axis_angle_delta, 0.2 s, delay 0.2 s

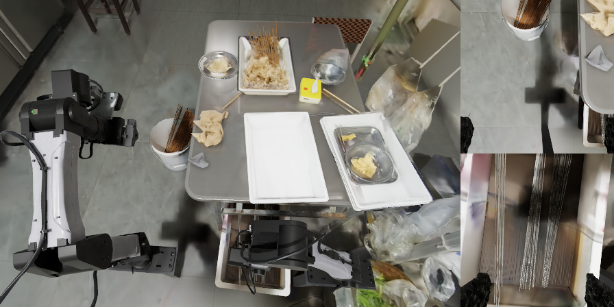R 94 -71 -161, 43 -6 -90, 5 -99 9, 69. L 272 355 317, 46 0 -89, -1 -100 0, 94. Camera -89 24 865, 51 4 -86, 7 -100 0

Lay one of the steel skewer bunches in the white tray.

right position: 1.3 4.9 -12.3; rotation: 1.00 0.10 0.00 3.8; gripper: 6.8
